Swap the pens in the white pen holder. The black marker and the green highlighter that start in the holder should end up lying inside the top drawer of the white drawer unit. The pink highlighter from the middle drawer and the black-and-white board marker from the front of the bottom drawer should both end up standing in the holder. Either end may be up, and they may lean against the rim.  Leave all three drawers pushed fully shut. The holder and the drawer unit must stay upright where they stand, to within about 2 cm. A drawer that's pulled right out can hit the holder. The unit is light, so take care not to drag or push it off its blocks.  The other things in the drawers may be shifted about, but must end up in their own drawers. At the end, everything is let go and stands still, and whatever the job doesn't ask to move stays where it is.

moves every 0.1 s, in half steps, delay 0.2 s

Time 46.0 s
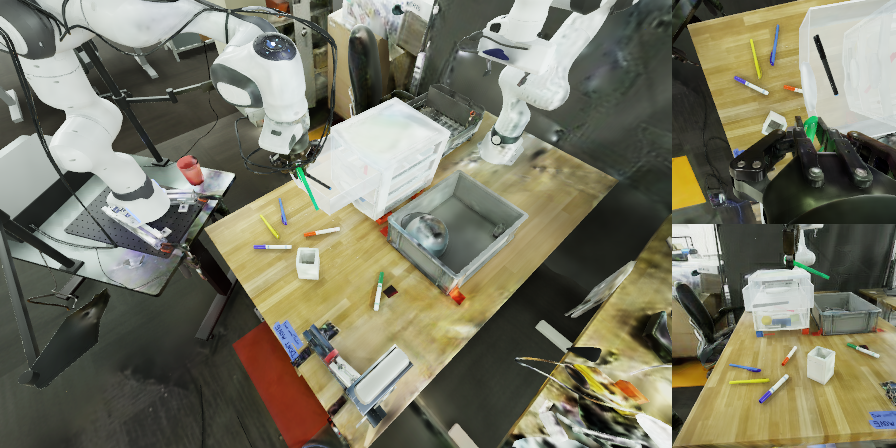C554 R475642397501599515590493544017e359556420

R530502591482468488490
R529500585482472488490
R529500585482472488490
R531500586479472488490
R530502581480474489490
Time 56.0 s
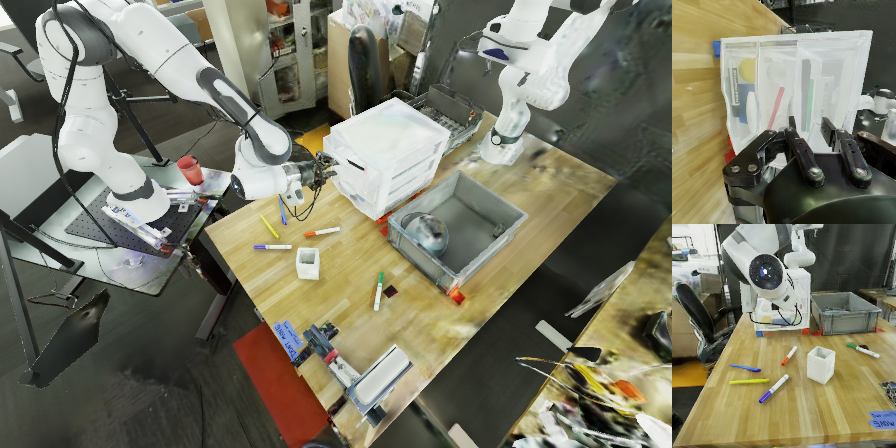C554 R500671434573535559528406521034e374565428

R545502511498506496500
R545502511498506499500
R542502511498506499500
R544502512498506499500
R541502510500506497500
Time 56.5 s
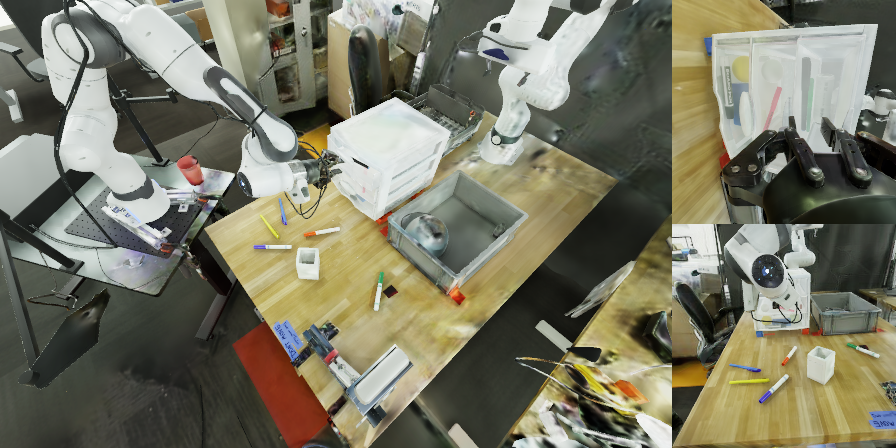C554 R504671436573535559528406521034e376566429

R536502506500506497500
R532502502500506497500
R527502501500506497500
R526500500500506497500
R526500500500506497500
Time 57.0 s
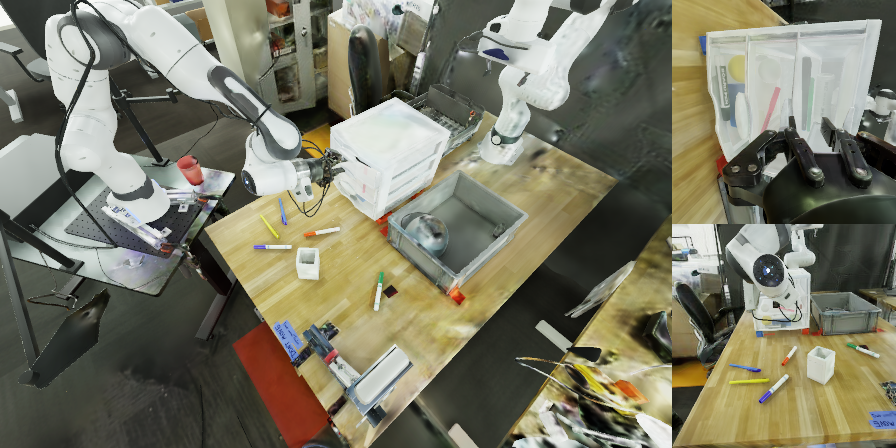C554 R507671438573535559528406521034e377568430

R522502502
R514502501
R508502499
R503500497
hold
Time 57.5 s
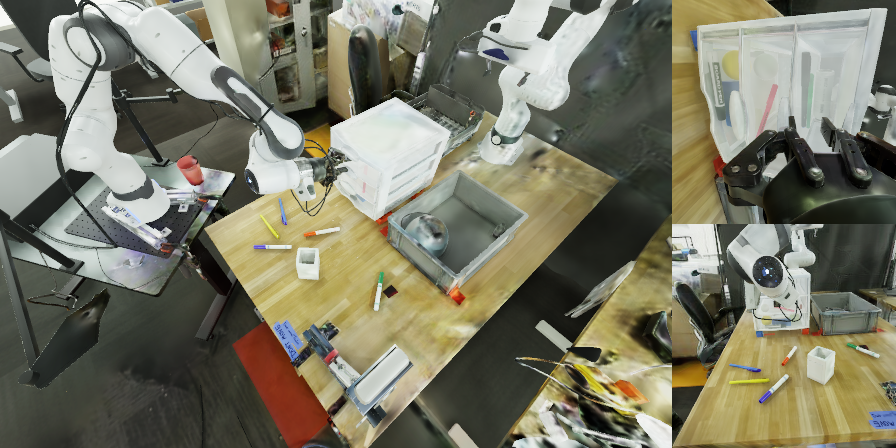C554 R509671438575534557528406519034e378569431

hold
hold
hold
R480498484
R461498469
R441518455
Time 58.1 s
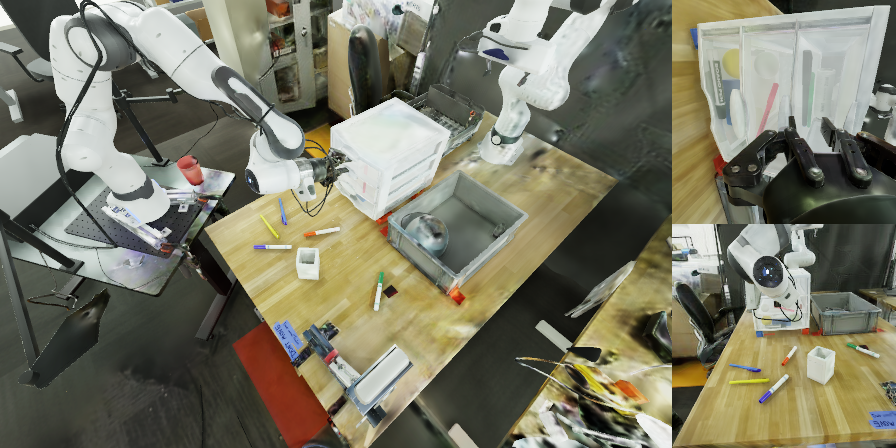C554 R510671438575534557528406520034e379569431

R422534450
R428556465
R442570479504496498500
R459568493505494497500
R473578501505494497500
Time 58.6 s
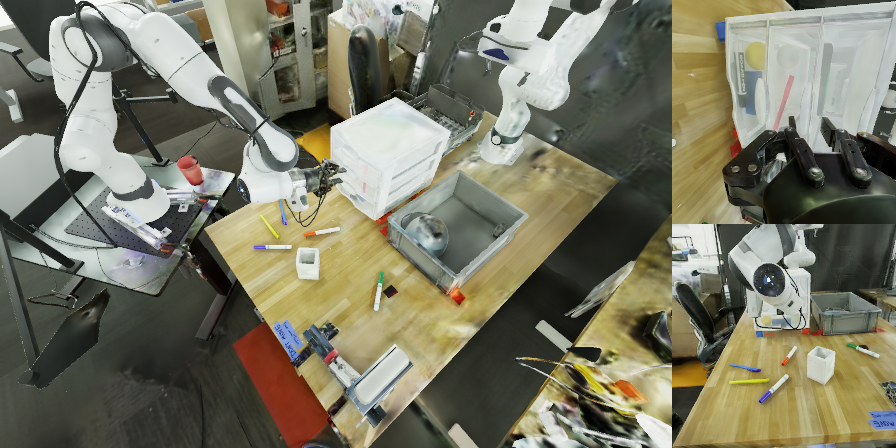C554 R504678430575537554529407522034e379569429

R479586504505494497500
R485578503505496497500
R504566511505496497500
R519550518505496497500
R522530520507496495500
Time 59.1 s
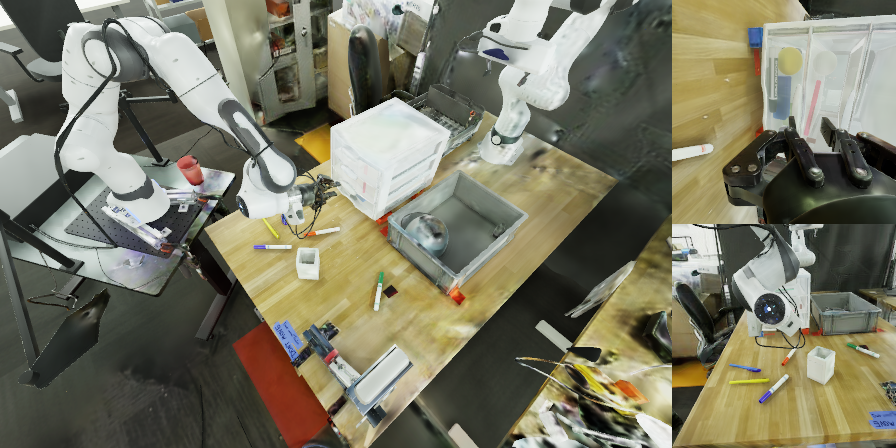C554 R500693429575537555530407523034e385576429

R527516524507498495500
R526506521507498495500
R525500520505498497500
R517500514
R513500513
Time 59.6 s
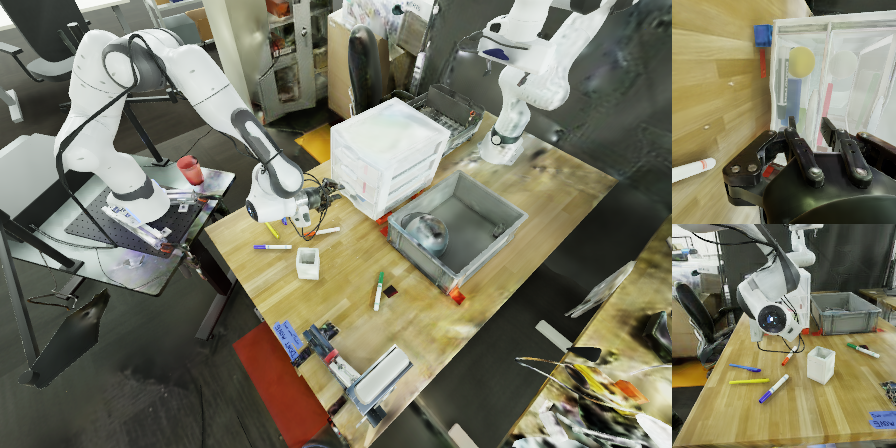C554 R504699433574536556528407522034e390582430

R511502512
R511504512
R511504512
R511506512
R508506509
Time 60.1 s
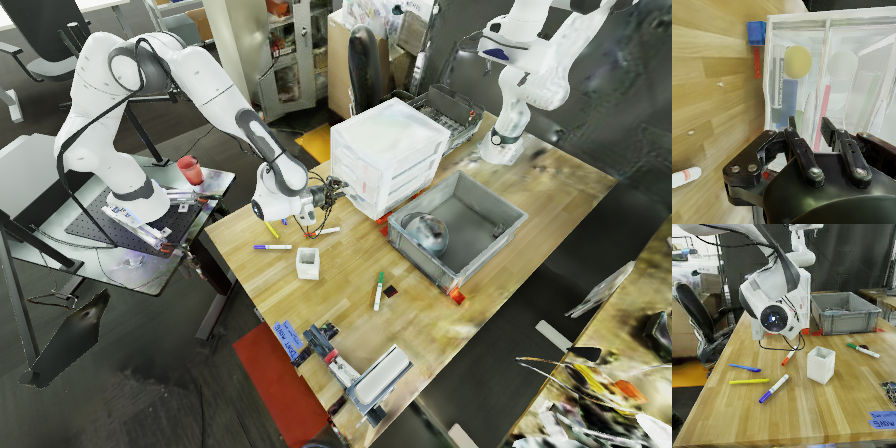C554 R508699435574535557527406523034e391583431

R503506505
R499504502
R497504500
R496502499
R496500499
